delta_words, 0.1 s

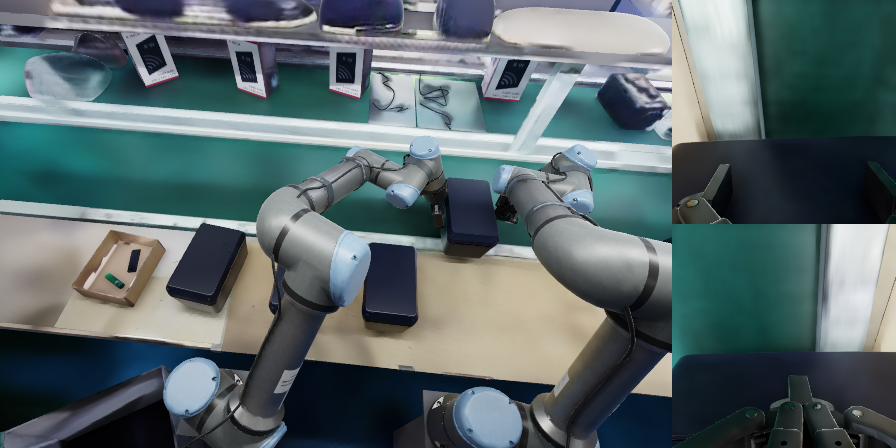R 515 908 660, -37 93 4, -13 -1 -99, 0. L 355 923 678, 37 93 -4, 11 0 99, 88. Camera 1022, 1 82 57, 100 -2 0

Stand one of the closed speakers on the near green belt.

R left 5 away 18 tipaway 0 L right 1 up 2 away 15 ccw 1
